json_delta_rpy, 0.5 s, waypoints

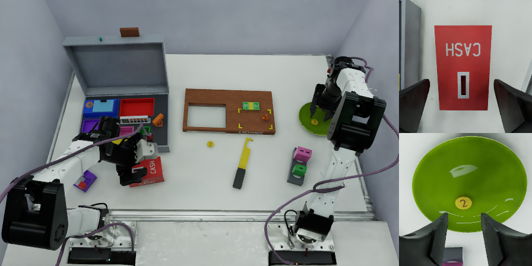R 437 -441 48, 16 -6 -98, -34 -94 0, 44. L 206 210 76, 13 -58 -80, -98 -20 -1, 88. Camera -166 6 976, 49 0 -87, 1 -100 0

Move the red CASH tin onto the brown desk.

{"right": {"position": {"x": -0.1, "y": 0.0, "z": 0.0}, "rotation": {"roll": 0.0, "pitch": 0.1, "yaw": 0.0}}, "left": {"position": {"x": 0.9, "y": -15.7, "z": -42.0}, "rotation": {"roll": -1.0, "pitch": 0.5, "yaw": -0.1}}}
